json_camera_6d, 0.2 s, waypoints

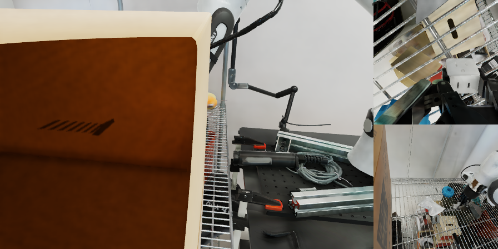R -132 142 740, 0 90 45, 78 28 -56, 38. Camera 482, 0 -89 -45
{"arm": {"position": [-0.132, 0.142, 0.740], "rotation": [0.626, -0.348, 0.698, 0.780, 0.278, -0.561], "gripper": 0.038}}

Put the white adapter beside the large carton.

{"arm": {"position": [-0.131, 0.112, 0.724], "rotation": [0.631, -0.349, 0.693, 0.776, 0.275, -0.568], "gripper": 0.000}}
